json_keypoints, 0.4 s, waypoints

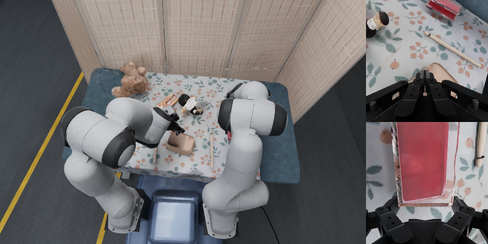R 494 -349 52, -2 27 -96, 1 96 27, 83. L 381 -25 127, 9 -62 -78, -86 -45 25, 1. Camera -153 -41 1196, 48 1 -88, 4 -100 1
{"right": {"points": [497.1, -381.0, 167.9, 493.6, -398.5, 38.6, 494.9, -299.4, 66.0]}, "left": {"points": [370.2, 49.7, 220.6, 372.3, -29.3, 129.6, 390.4, -19.8, 124.3]}}

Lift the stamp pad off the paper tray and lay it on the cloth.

{"right": {"points": [501.7, -384.5, 140.6, 501.7, -381.3, 16.6, 501.9, -321.0, 34.1]}, "left": {"points": [390.2, -14.4, 210.4, 388.9, -102.0, 127.8, 408.2, -97.4, 125.0]}}
